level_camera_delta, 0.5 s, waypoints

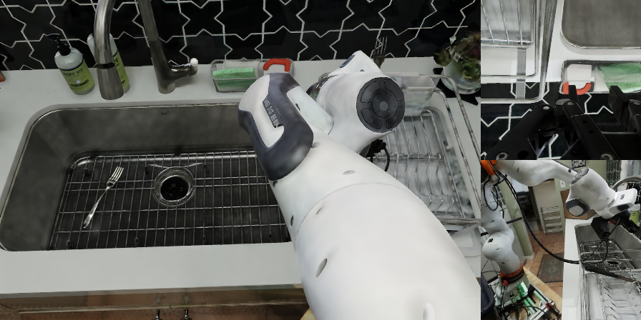R 129 608 529, -12 74 66, -99 -7 -10, 38. Camera 778, -1 85 53, 100 2 0

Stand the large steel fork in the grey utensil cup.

R320587469473515508499
